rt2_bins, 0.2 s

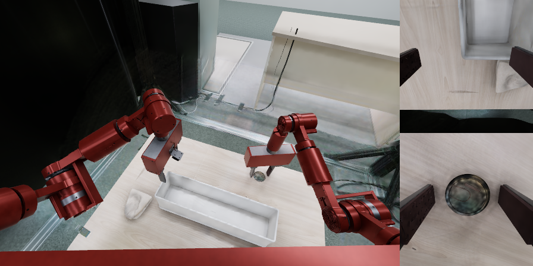R 504 -255 18, 1 0 -100, 6 -100 0, 65. L 462 103 146, 0 0 -100, -93 37 0, 94. Base. Camera 111 3 727, 66 -1 -75, -1 -100 0

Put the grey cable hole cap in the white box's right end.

0 128 128 127 128 128 128 82 128 128 128 128 128 128 0 128 128 128
